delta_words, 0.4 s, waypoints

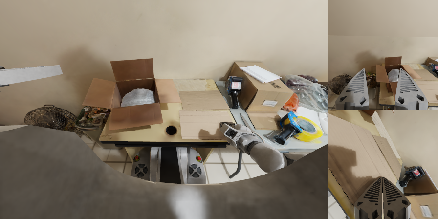R 324 533 409, 0 53 85, 49 -74 46, 0. L -311 134 258, -1 35 94, 100 -2 1, 119. Base. Head 0 45. Camera 550, 0 71 70, 100 0 0

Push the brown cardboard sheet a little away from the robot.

R left 6 up 6 away 1 tipaway 0 L right 0 B500500500 E500499
